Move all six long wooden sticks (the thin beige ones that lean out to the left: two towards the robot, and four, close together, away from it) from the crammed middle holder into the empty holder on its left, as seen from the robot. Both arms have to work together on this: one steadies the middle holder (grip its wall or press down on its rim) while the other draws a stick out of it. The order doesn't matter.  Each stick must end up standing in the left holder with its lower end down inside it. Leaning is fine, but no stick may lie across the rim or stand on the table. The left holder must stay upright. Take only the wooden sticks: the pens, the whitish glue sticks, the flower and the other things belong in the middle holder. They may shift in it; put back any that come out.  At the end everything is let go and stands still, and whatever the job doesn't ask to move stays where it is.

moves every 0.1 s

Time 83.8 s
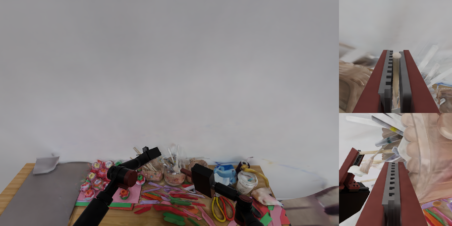C537 R514679370424525560519597484000e573632260 L484670389546554571575434502004e433629266 E500537

hold
hold
L495494503
L489488505
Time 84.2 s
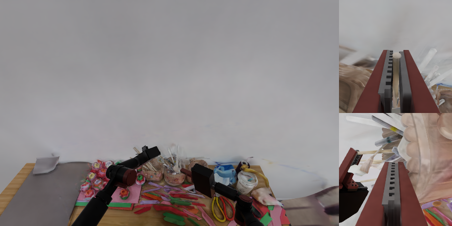C537 R514679370424525560519597484000e573632260 L484669389546554571575434502004e432629267 E500537

L484482505502498500496
L481479504504497499496
L479478502504496499496
L478479500504495500496
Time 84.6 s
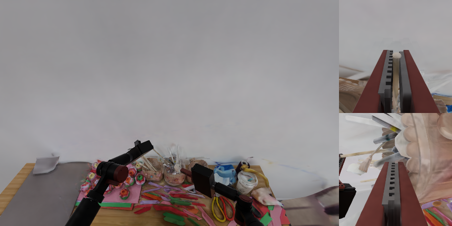C537 R514679370424525560519597484000e573632260 L474658392542549576574433502004e430631265 E500537

L478478500504496500496
L478478500503496500496
L478478500503497500496
L479478500503498500496
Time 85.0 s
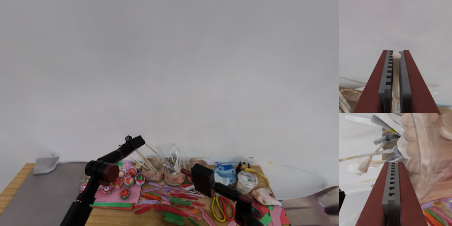C537 R514679370424525560519597484000e573632260 L466649392538545581574433503004e429632262 E500537

L478479500
L477478501502499501496
L471479501503503508496
L466480501504508515496
